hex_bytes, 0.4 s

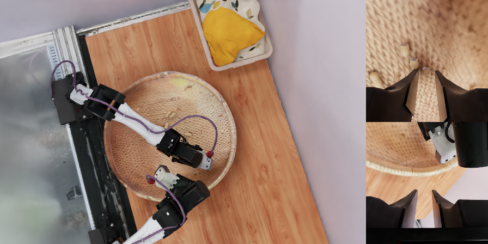R 65 1269 -21, 16 88 44, 51 -46 73, 23. L 35 1464 98, 42 90 -13, -32 1 -95, 27. Camera 1493, 2 99 16, 100 -2 0

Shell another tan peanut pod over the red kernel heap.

800800800800800800BCC8477EB65A5E5876BCAB12
